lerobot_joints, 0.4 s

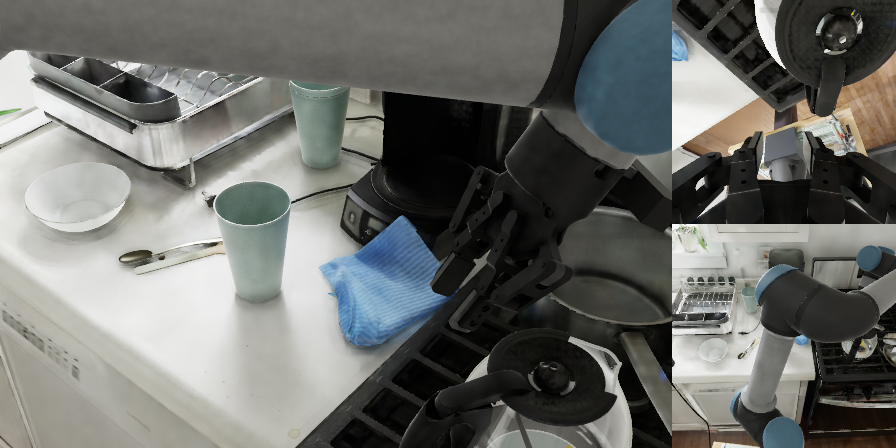R joints -217 -68 77 -68 -96 -8, 466 -217 239, -47 24 -85, -46 -89 1, 36. Camera 68 -519 684, 52 60 -61, 75 -66 0
{"j1.pos": -217.4, "j2.pos": -68.0, "j3.pos": 77.3, "j4.pos": -67.7, "j5.pos": -95.7, "j6.pos": -8.0, "grip.pos": 42}

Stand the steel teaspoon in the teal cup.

{"j1.pos": -207.3, "j2.pos": -98.0, "j3.pos": 112.2, "j4.pos": -101.2, "j5.pos": -89.4, "j6.pos": 1.4, "grip.pos": 43}
